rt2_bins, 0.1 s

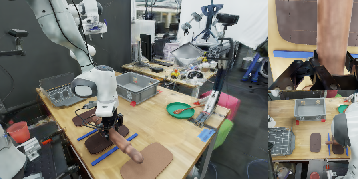R 398 -48 67, -3 -1 -100, 99 12 -3, 50. Camera 219 -526 546, 51 75 -43, 81 -58 -5

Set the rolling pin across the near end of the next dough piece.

0 121 132 127 128 128 128 226
